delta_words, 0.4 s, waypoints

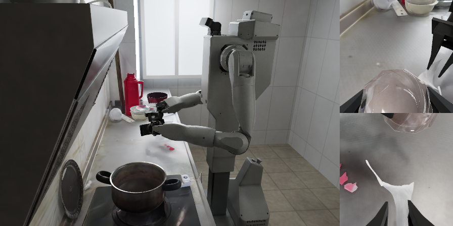R -104 712 1580, -19 53 -83, -97 0 23, 23. L -147 647 1473, -37 40 84, 92 1 40, 69. Camera 776, 0 34 94, 100 0 0

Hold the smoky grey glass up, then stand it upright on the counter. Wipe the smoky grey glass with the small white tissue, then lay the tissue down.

R left 59 up 57 near 4 tipaway 1 ccw 28 close 7 L right 0 close 17
